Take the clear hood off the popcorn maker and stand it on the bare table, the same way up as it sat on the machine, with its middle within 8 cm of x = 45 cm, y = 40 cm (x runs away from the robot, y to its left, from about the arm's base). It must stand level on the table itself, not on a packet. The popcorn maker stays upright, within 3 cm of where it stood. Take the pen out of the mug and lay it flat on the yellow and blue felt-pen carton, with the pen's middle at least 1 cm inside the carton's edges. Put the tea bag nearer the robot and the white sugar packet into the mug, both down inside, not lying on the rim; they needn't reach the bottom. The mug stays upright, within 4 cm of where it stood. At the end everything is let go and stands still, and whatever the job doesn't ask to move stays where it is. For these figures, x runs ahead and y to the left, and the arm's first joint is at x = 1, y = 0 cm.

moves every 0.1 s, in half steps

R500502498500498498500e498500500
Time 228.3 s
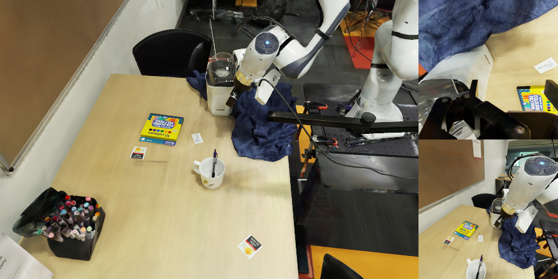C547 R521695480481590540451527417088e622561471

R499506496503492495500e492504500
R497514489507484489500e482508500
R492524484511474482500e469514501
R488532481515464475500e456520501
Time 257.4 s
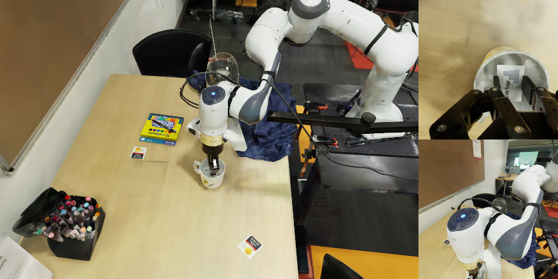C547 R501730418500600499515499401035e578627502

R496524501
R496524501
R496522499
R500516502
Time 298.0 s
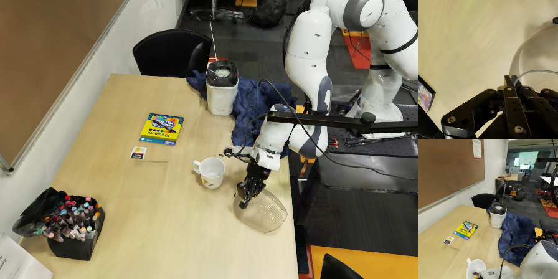C547 R525728378466581452569556546005e587593454

R497516479492496508496
R497512479492496508496
R497508479492496508496
R495502478492496508525
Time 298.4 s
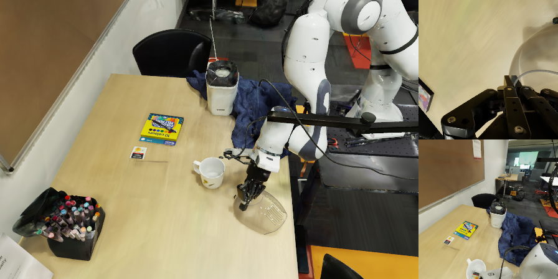C547 R525730378466581452569556546006e586595453

R495500480492496508525
R495498480494496509523
R497498481494496509514
R500502484494496507505e490516500
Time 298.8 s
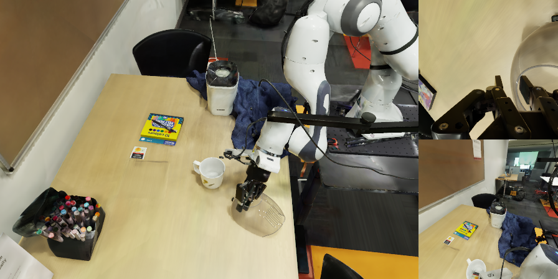C547 R524729377465579451567558545030e585595452

R501504488495496503500e491514504
R499502496
hold
hold
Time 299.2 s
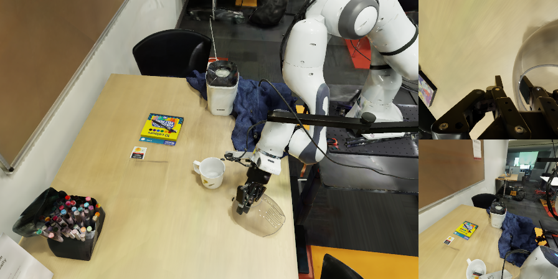C547 R524730375464578449566560546030e584597452

R500496502
R502496500
R504498499
R504498499
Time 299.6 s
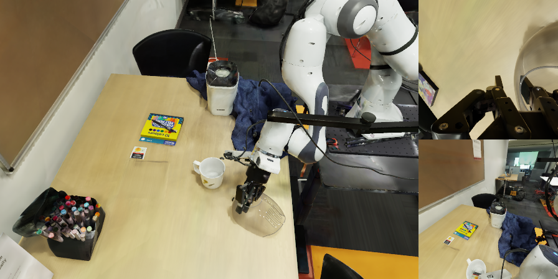C547 R524730375464578448566560545030e584597453

R506500501
R506502501
R503502503
R503502503
R503500503
R503500503
R503500503
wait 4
R506486508
R510472517
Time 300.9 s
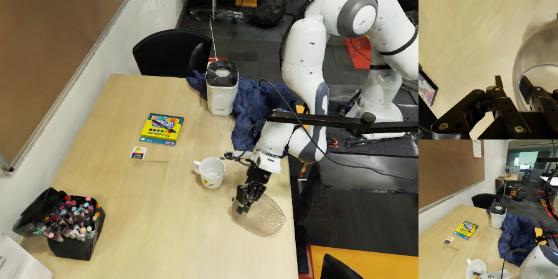C547 R525730376465578448566560545030e584597454

R519450530
R527430542
R534414554
R542404562
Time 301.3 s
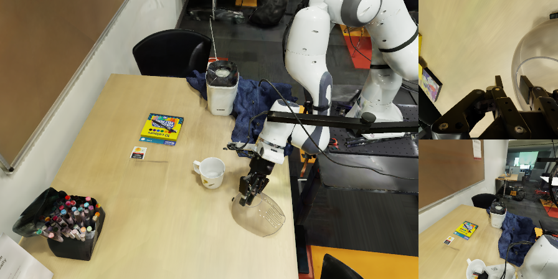C547 R527722380465577447566561544030e588590458

R547402567504500501540
R551402568504502501540
R541428551506502500540
R529454534506502500540
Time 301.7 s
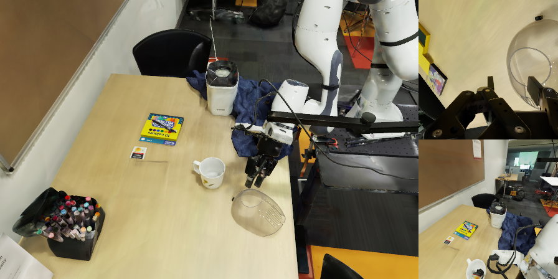C547 R532710388464577448566561544054e595580465

R517474516504500499538
R509486506502500500529
R501492502502500500521
R497494503502500500512
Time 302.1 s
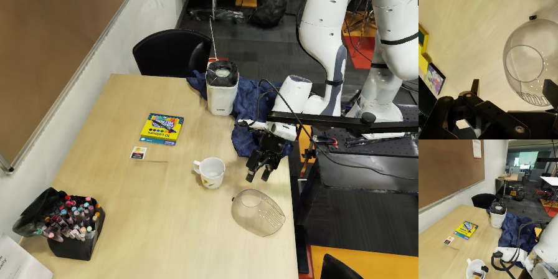C547 R534709389465578448566560545087e598577466

R498492501
R496492501
R498494500
hold
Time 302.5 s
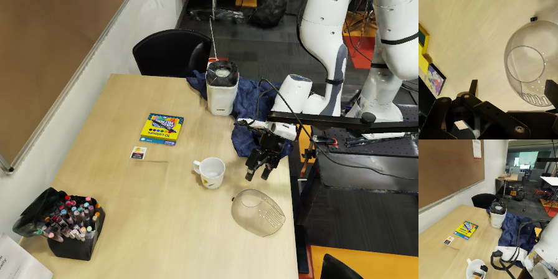C547 R534708389464578449566560546088e599576466

hold
hold
hold
hold
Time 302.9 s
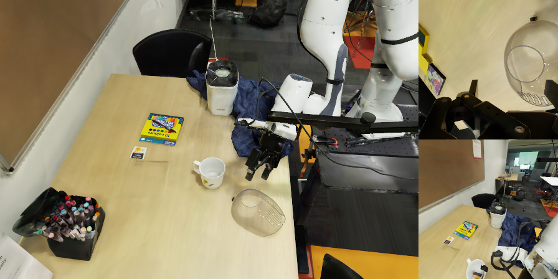C547 R534708389465578449566559546088e599576466

hold
hold
hold
hold
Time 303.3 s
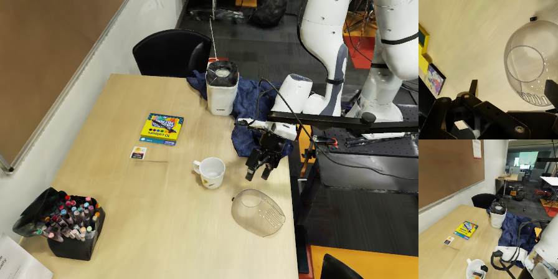C547 R534708389465578449566559546088e599576466

hold
hold
hold
hold
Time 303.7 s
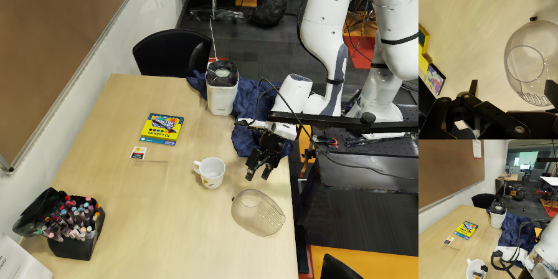C547 R534708389465578449566559546088e599576466

done
